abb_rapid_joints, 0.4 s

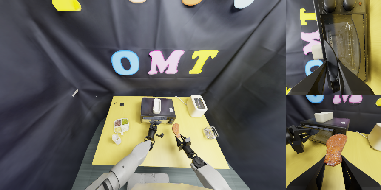R joints 27 -30 16 92 -21 16 0, 411 -243 171, 92 29 -27, 31 -95 0, 41. L joints 7 14 -52 -67 -68 24 -24, 537 -52 161, 93 -35 -9, -5 14 -99, 29. Torso joints -30. Base. Camera 161 59 995, 66 0 -75, 0 -100 0
T_ROB_R: MoveAbsJ [26.7,-30.3,16.5,92.4,-20.9,16.2,-0.4], vmax, fine, tool0;
T_ROB_R: g_MoveTo 40.6;
T_ROB_L: MoveAbsJ [6.5,14.2,-52.2,-66.9,-68.3,23.5,-24.1], vmax, fine, tool0;
T_ROB_L: g_MoveTo 28.6;
Set_torso [-30.0];
Set_base [0.0,0.0,0.0];

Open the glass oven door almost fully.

T_ROB_R: g_MoveTo 0.0;
T_ROB_L: MoveAbsJ [5.8,8.9,-51.0,-53.4,-69.8,25.3,-46.2], vmax, fine, tool0;
T_ROB_L: g_MoveTo 65.8;
Set_base [-0.3,0.0,0.0];
